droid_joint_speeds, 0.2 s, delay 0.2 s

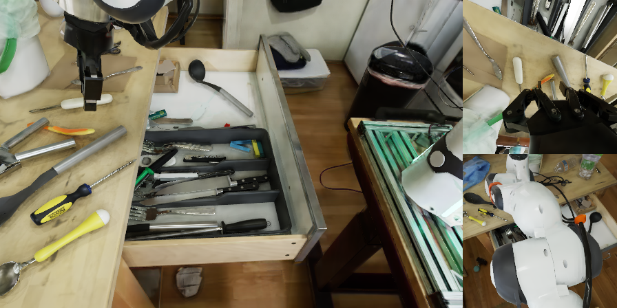R joints -14 34 9 -91 4 141 -35, 763 -65 314, 30 9 -95, -41 91 -4, 47. Camera 501 367 666, -4 -65 -76, -100 -1 6

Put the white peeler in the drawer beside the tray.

[-0.07, 0.12, -0.02, 0.12, 0.00, 0.07, -0.03, 0.43]
